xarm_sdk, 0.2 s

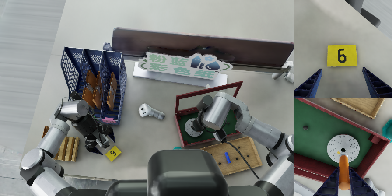R 341 -183 108, 2 1 -100, -61 80 0, 18. L 254 233 34, -47 -44 -77, -68 73 0, 78. Camera 71 49 1255, 33 0 -94, -2 -100 0
right.set_servo_cartesian([340.5, -182.6, 108.2, -179.9, 1.2, -142.7])
right.set_gripper_position(149)
left.set_servo_cartesian([254.3, 233.1, 33.9, -180.0, -39.8, -137.1])
left.set_gripper_position(637)

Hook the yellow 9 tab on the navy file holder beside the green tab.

right.set_servo_cartesian([340.5, -182.6, 108.2, -179.9, 1.1, -142.7])
right.set_gripper_position(0)
left.set_servo_cartesian([246.3, 224.7, 23.3, -180.0, -40.0, -137.2])
left.set_gripper_position(640)
